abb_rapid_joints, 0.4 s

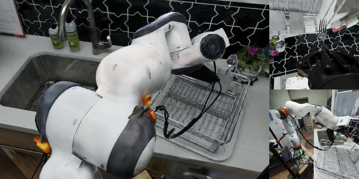R joints -17 -4 -48 -120 53 157 -54, 620 301 257, 50 59 -63, -63 75 21, 6. Camera 1 -210 848, 37 57 -73, 84 -55 0
MoveAbsJ [-17.2,-3.6,-48.3,-120.1,53.1,157.2,-53.9], vmax, fine, tool0;
g_MoveTo 5.9;

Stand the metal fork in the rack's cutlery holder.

MoveAbsJ [-19.2,4.1,-51.5,-114.0,76.5,154.4,-79.7], vmax, fine, tool0;
g_MoveTo 0.1;
